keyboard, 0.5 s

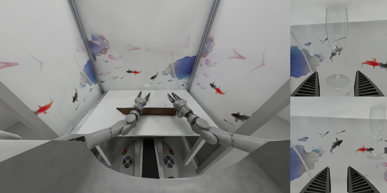R 231 398 630, -30 -11 95, -95 0 -30, 38. L -1 417 688, 29 -10 95, -96 0 29, 80. Base. Camera 577, 0 55 83, 100 1 0

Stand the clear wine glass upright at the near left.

R> d1 z2 L> d12 f6 w40 k1 j1 x14
